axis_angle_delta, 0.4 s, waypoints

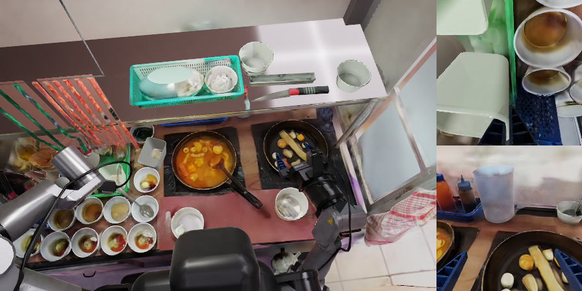R 434 -312 148, 91 27 -31, 27 -96 -5, 101. L 368 413 147, 14 45 -88, -99 5 -14, 3. Camera 49 -47 1089, 41 -2 -91, -9 -100 -2

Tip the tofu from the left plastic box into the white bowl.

left position: 0.7 0.0 -2.1; rotation: 0.43 0.26 0.86 0.4; gripper: 0.0
